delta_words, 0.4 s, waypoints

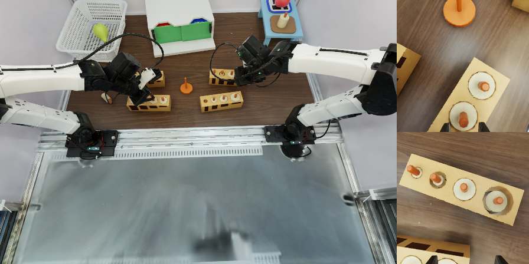R 171 634 499, -19 88 43, 96 7 28, 47. L -196 656 436, 44 85 28, 55 0 -84, 23. Camera 746, 0 92 39, 100 0 0

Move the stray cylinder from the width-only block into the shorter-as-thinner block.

R right 7 down 6 away 36 tipaway 11 ccw 11 tipleft 5 close 20 L left 1 up 29 tipaway 0 open 1
